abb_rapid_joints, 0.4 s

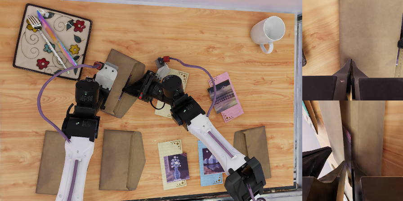R joints 34 147 108 1 -25 71, 468 132 15, 36 75 -56, -23 -50 -83, 10. L joints -7 115 76 -15 10 14, 467 228 28, 54 -24 -81, -40 -92 1, 0. Camera 448 204 857, -2 -18 -98, 1 -98 18
T_ROB_R: MoveAbsJ [34.0,146.9,108.4,1.3,-25.3,70.8], vmax, fine, tool0;
T_ROB_R: g_MoveTo 10.2;
T_ROB_L: MoveAbsJ [-6.7,115.5,75.8,-14.5,10.0,13.5], vmax, fine, tool0;
T_ROB_L: g_MoveTo 0.0;

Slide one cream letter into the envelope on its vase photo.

T_ROB_R: MoveAbsJ [30.6,134.0,97.2,-2.0,-30.2,66.3], vmax, fine, tool0;
T_ROB_R: g_MoveTo 9.5;
T_ROB_L: MoveAbsJ [-6.7,116.2,75.5,-15.5,10.2,13.4], vmax, fine, tool0;
